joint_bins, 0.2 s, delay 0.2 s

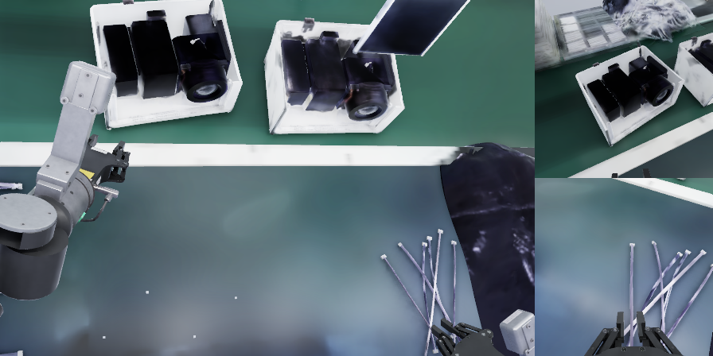R joints -81 38 25 -123 28 -2 14, 194 -306 55, 68 32 -67, 43 -90 0, 14. L joints -34 75 56 -122 -85 26 26, 462 227 186, 71 -25 -66, -34 -94 -1, 30. Camera 130 199 877, 37 -25 -90, -10 -97 23

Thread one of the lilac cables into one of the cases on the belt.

128 128 128 128 128 128 128 48 128 128 128 128 128 128 128 108
